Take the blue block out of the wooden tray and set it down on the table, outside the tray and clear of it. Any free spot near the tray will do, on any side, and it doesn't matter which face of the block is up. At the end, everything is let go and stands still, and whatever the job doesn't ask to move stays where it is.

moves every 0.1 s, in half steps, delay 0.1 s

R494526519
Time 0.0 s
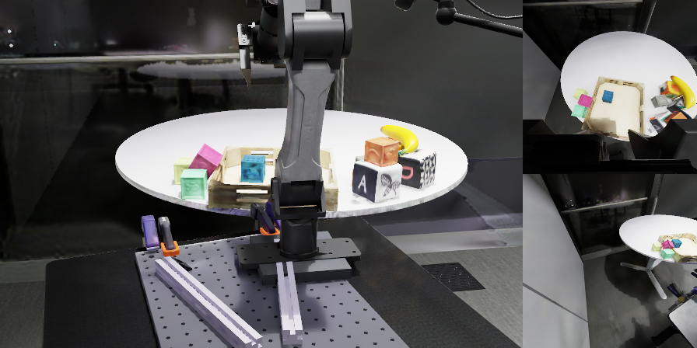C519 R505558550490567573599500514074

R488550538500502500500
R483598558494504499500
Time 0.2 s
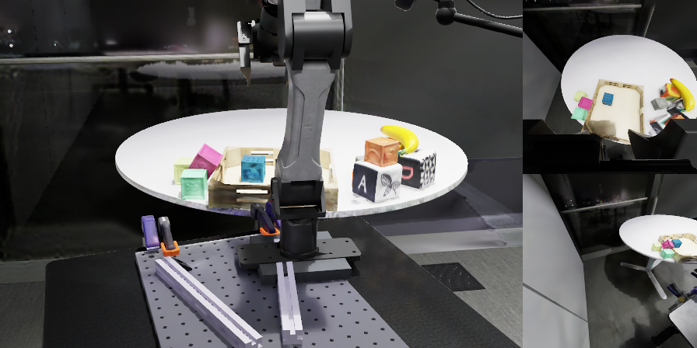C519 R504556553490563577599500514074

R477652563484506498500
R476676565479508496500
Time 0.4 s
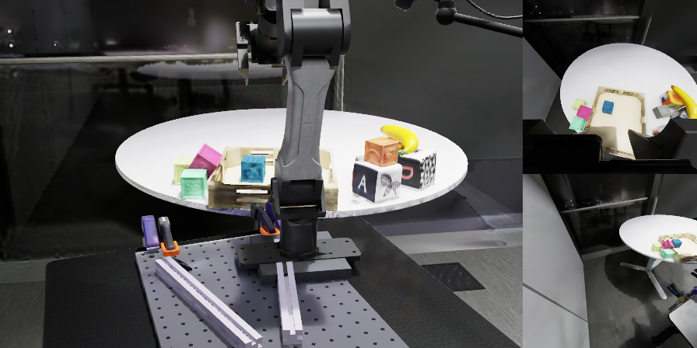C519 R502563562490560580599500513074

R477674561479510496500
R480656555483512496500
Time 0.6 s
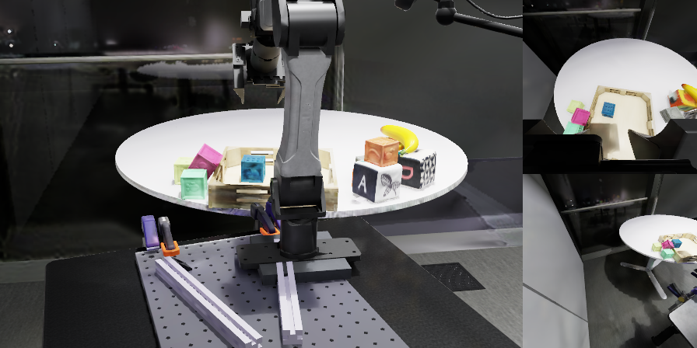C519 R500575569491561579599500511074

R485644546483510496500
R490628531483508496500
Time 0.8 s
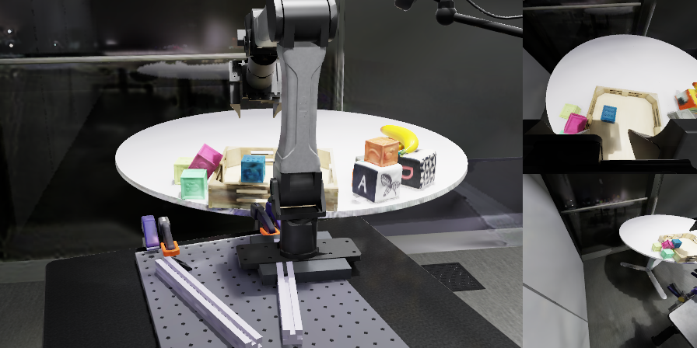C519 R498584576493562578600500509074

R493614525485508496500
R494590515488506497500
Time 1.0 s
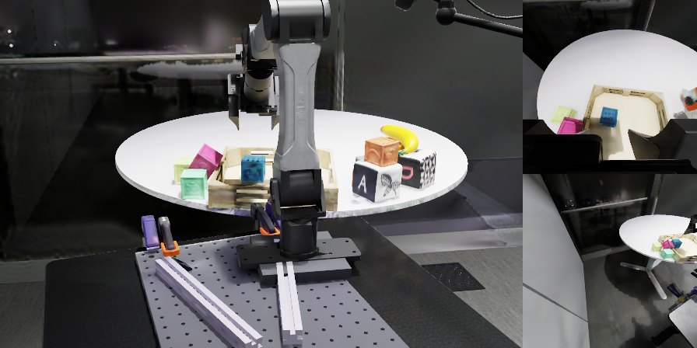C519 R498591579495563577600499507074

R495574507490504497500
R496552498492502499500
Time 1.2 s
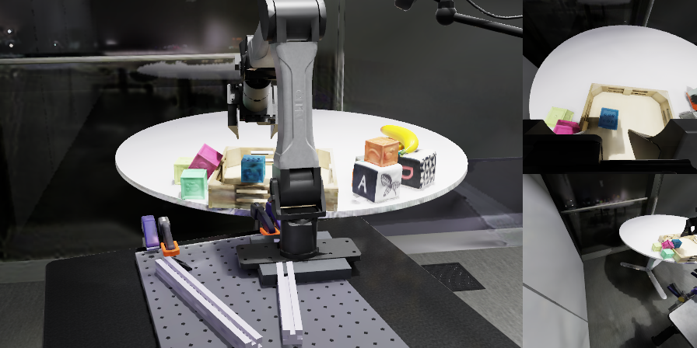C519 R498596581496564577600499506074

R497538494492500499500
R497534488492500499500
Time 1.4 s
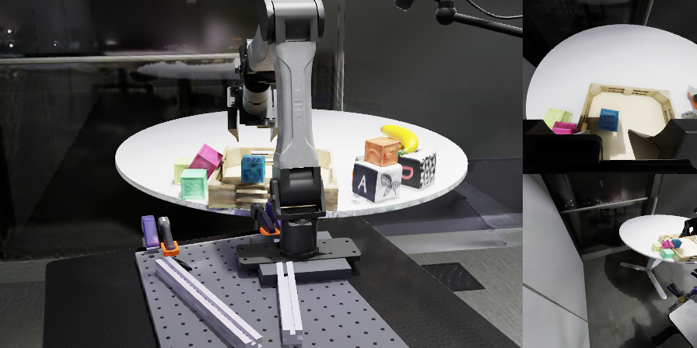C519 R498596581496564577600499505074

R497534488492500499500
R497534488492500499500
R497536488492500499500
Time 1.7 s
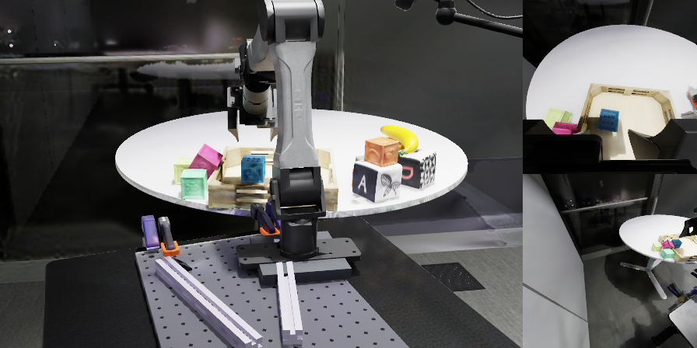C519 R498596582496564577600499505074

R499532488492500499500
R499528488492500499500
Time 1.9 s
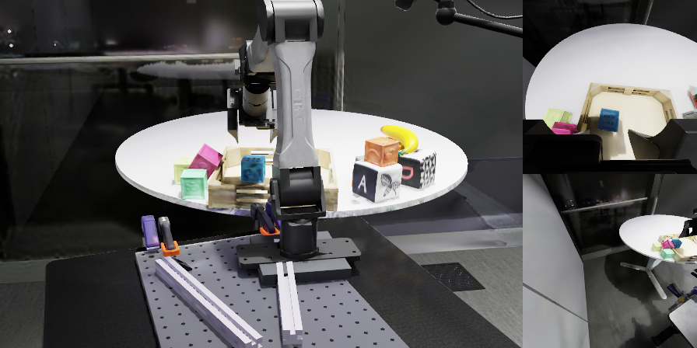C519 R497598581496565576600499505074

R499518490
R499510492
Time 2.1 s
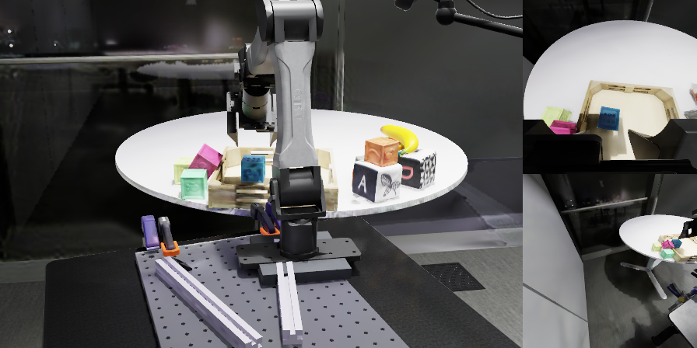C519 R497599581496566575600499505074

R501506494
R502504496
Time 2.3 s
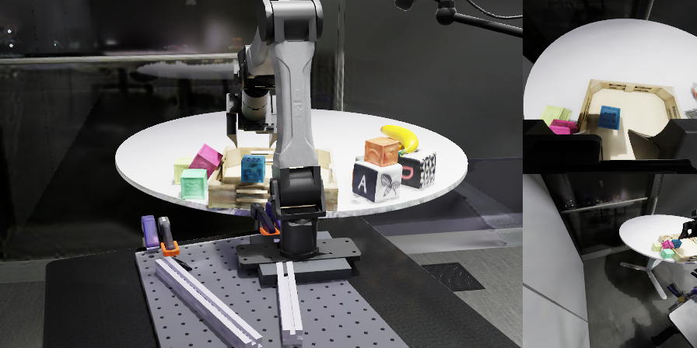C519 R497600581496566575600499506074

R502502498
hold
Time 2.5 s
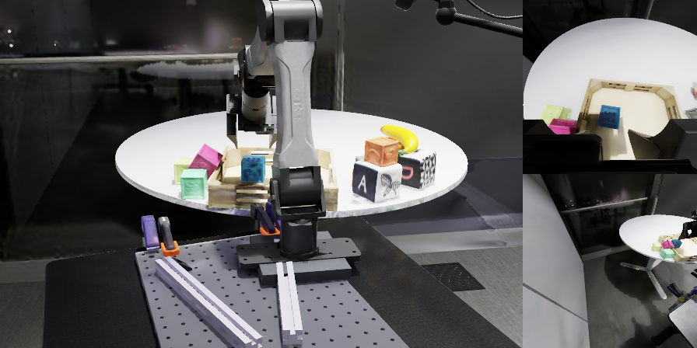C519 R497600580496566575600499506074

hold
hold
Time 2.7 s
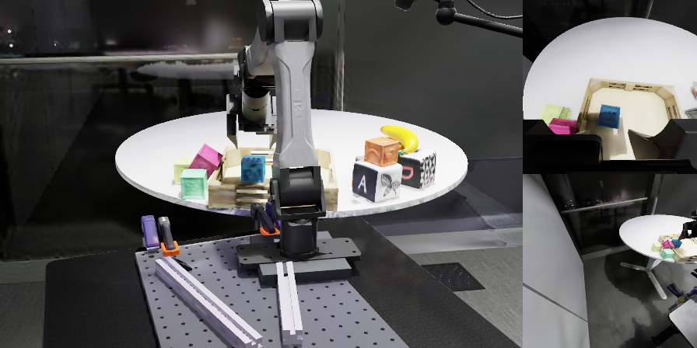C519 R497600580497567575600499505074

R499518512
R499536522
R498550532
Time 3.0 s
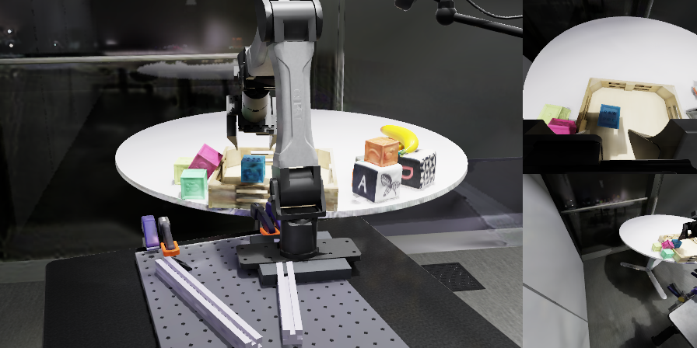C519 R497603581497567574600499505074

R500550536
R501538540
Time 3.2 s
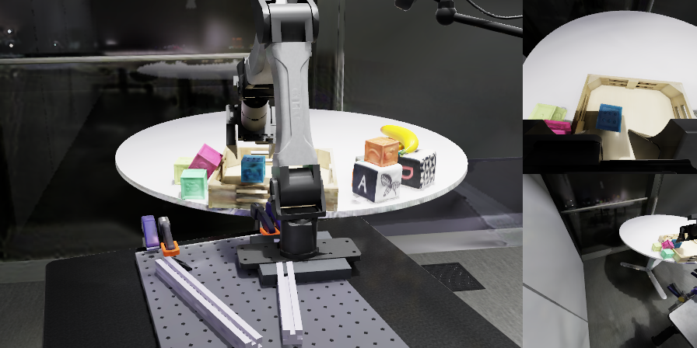C519 R497610582497569573600499506074

R500528546506500501500
R498512549508500501500
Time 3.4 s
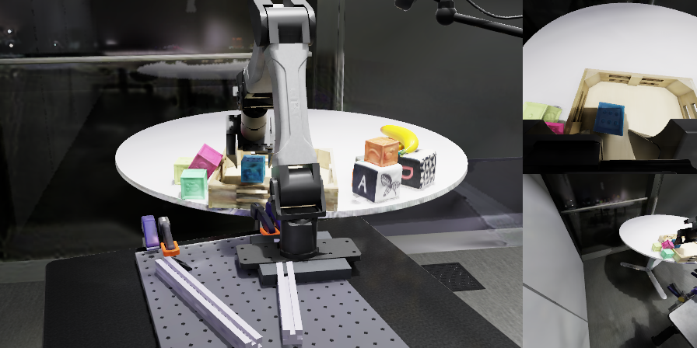C519 R497614583497570572600498506074

R498502549510500501500
R499494544510500501500
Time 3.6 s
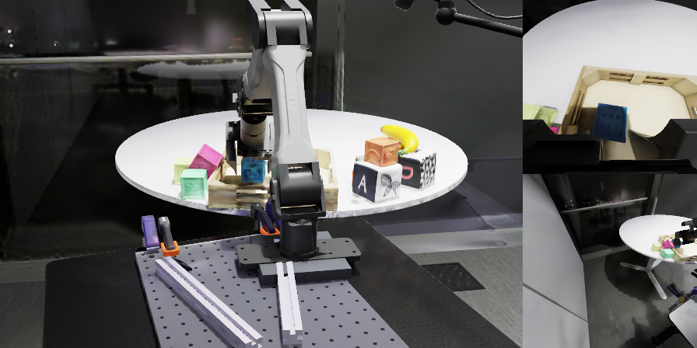C519 R496618585497570571600498506074

R501490540510500501500
R502484536510500501500
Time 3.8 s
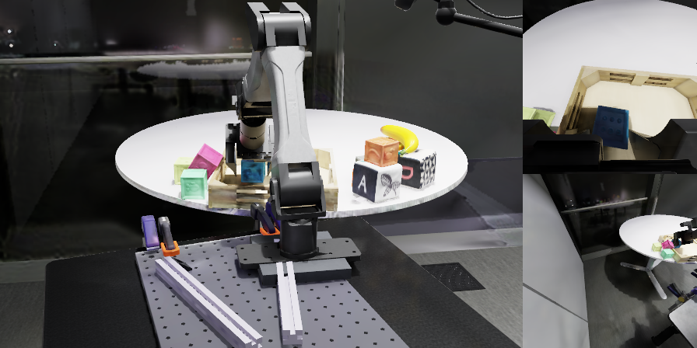C519 R496620586497570571600498506074

R504478532510500501500
R502474530510500501500
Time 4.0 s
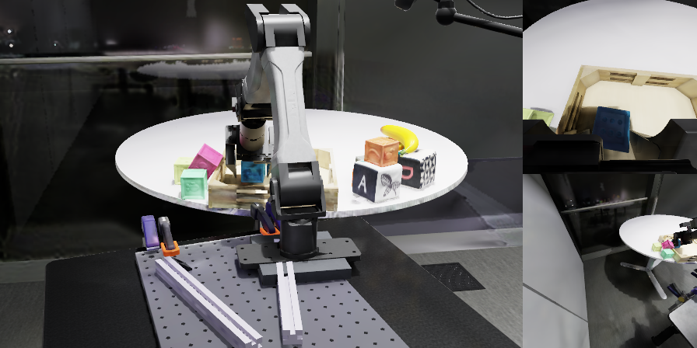C519 R496620586497570571600498506074

R502474530510500501500
R502474530510500501500
R504474530510500501500
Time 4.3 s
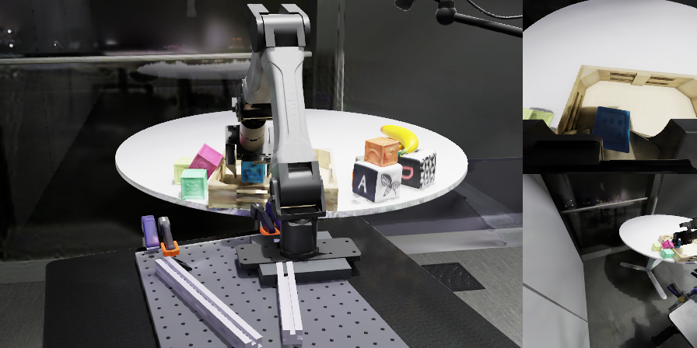C519 R496620587497569572600498506074

R501478524508500501500
R503488512
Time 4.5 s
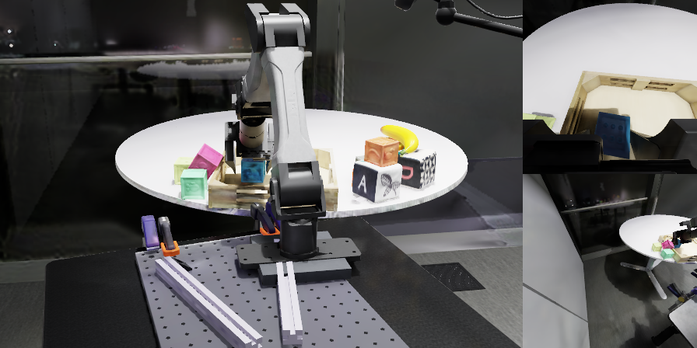C519 R495618589497567574600499505074

R505496505
R504500502
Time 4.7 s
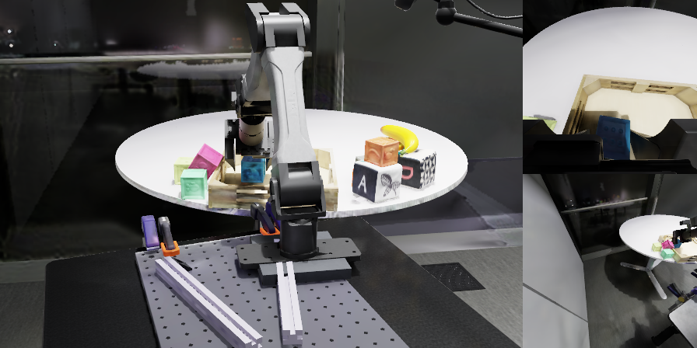C519 R495617590497567574600499505074

R504500502
hold
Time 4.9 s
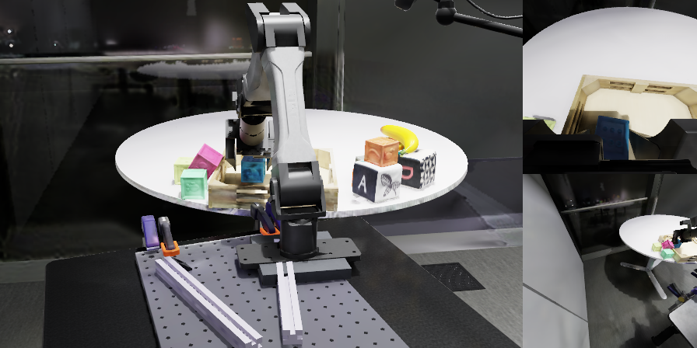C519 R496617590497567574600499505074

hold
hold
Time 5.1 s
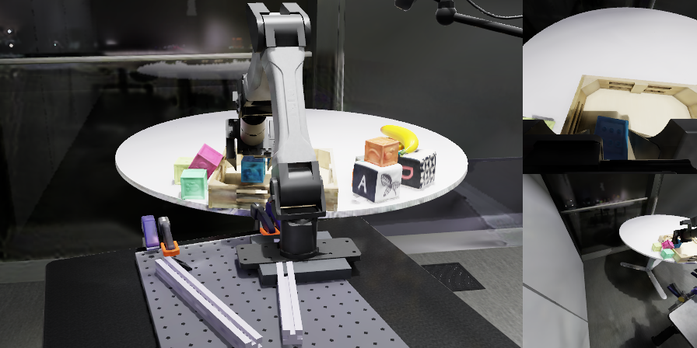C519 R496617590497567575600499505074

hold
R498500500500498500460
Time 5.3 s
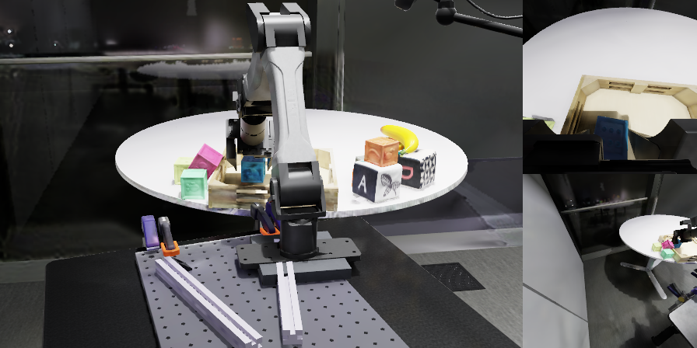C519 R496617590497567575600498505074

R500500500500500500460
R500500500500500500475
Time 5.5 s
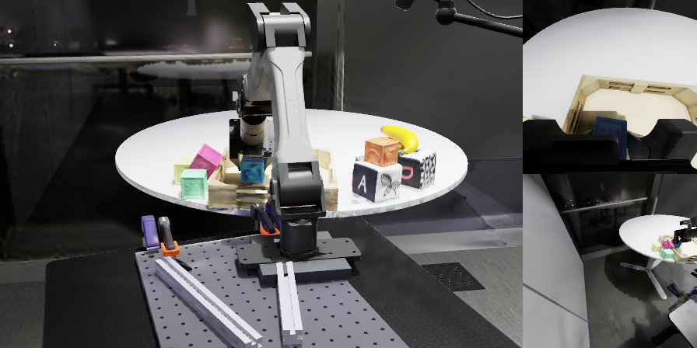C519 R496617590497567575600498505053

R500500500500500500486
R500500500500500500486
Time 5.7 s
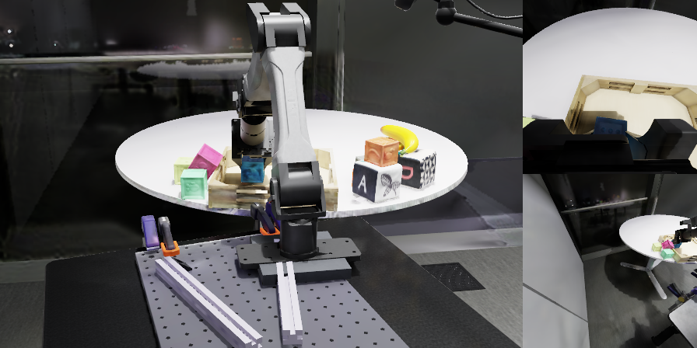C519 R496617590497567575600498505048

R500500500500500500486
R498484502
R497466506
R490440513
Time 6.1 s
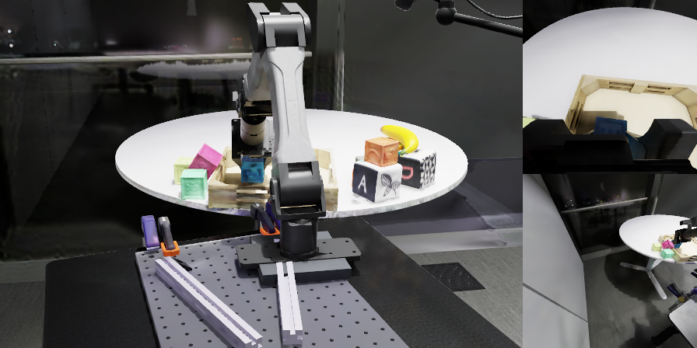C519 R496617590497567574600498505048

R483416522504498502490
R473406529508496503490
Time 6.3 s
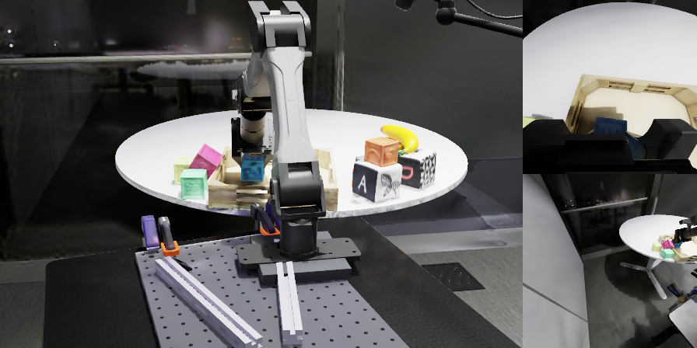C519 R496616590498570572600498506048

R469400530510496503490
R469412524510496503490
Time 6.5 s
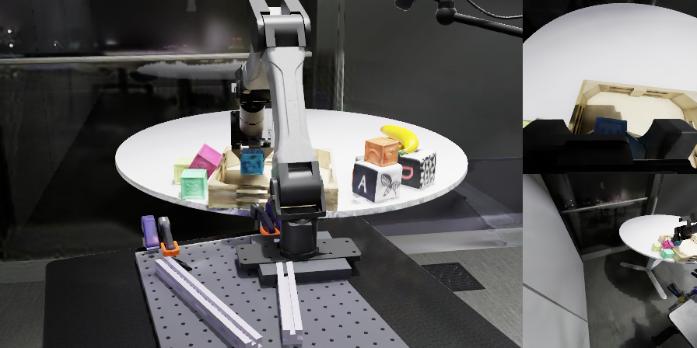C519 R496611593498570571600497506048

R466422518512496503490
R471438510510496503490
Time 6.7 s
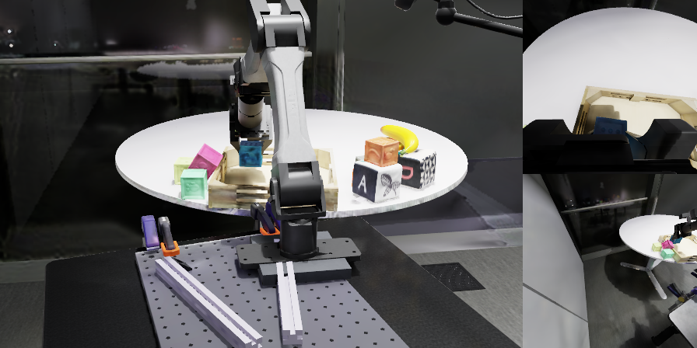C519 R494607595497569572600498506048

R478450503508498503490
R484454500508498503490
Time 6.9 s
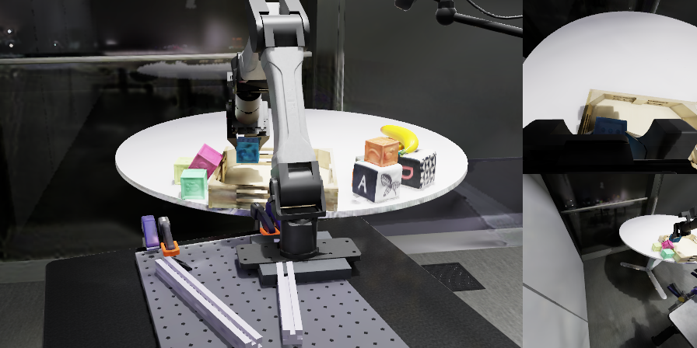C519 R493607595496569572600498507048

R486456502508498503490
R486456502508498503490
R486456500508498503490
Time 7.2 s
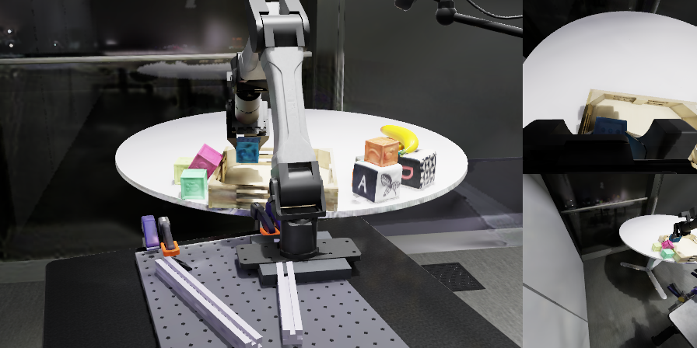C519 R493606595496569572600498507048

R486458502506500503490
R490468501506500503490
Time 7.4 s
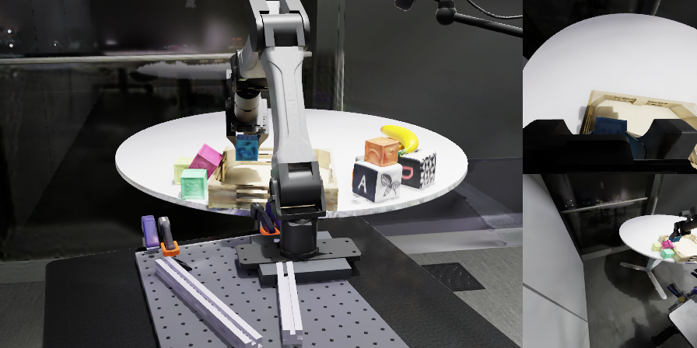C519 R492604595496568573600498508048

R494484503
hold
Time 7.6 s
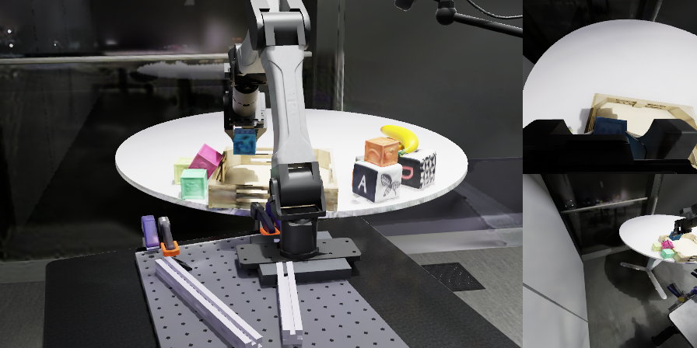C519 R491600595495566575600498508048

R502506500
R502506500
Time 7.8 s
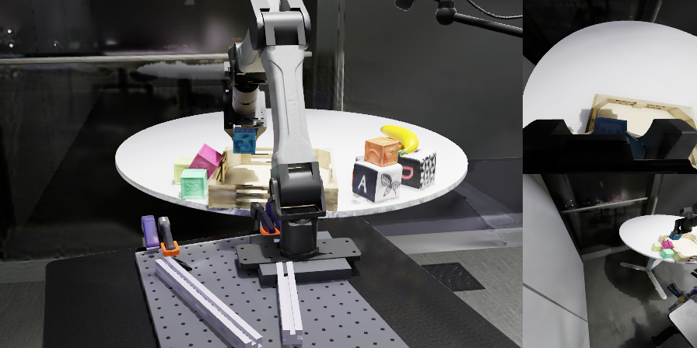C519 R491600595495566575600499508048

R502506500
R502506498
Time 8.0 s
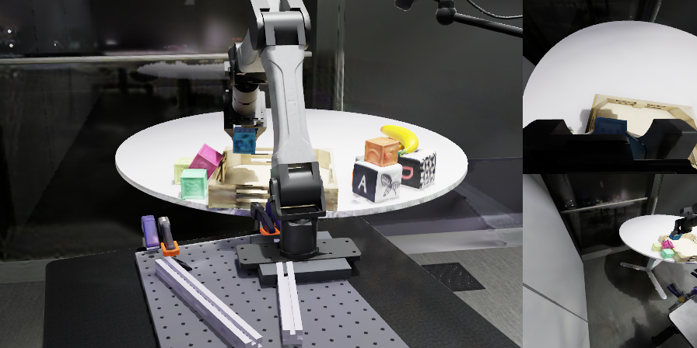C519 R491600595495566575600499508048

R502506498
R502506498
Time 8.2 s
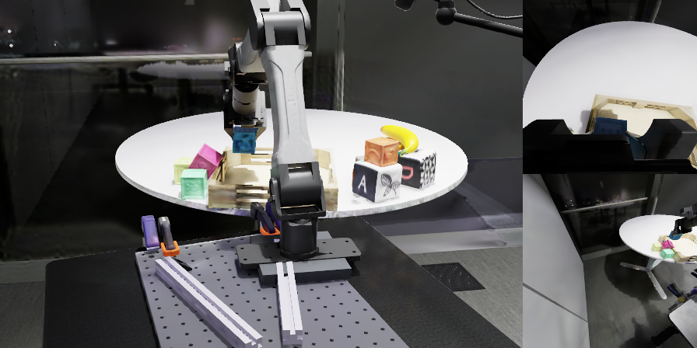C519 R491600596495566575600499508048

R502508498
R502506498
R502508498
R477490513498498498490
R453472528
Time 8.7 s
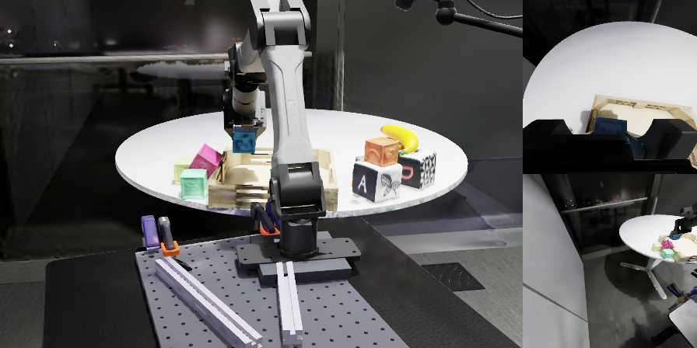C519 R491600595495566575600499508047

R408464557500492500490
R378474577502488500490
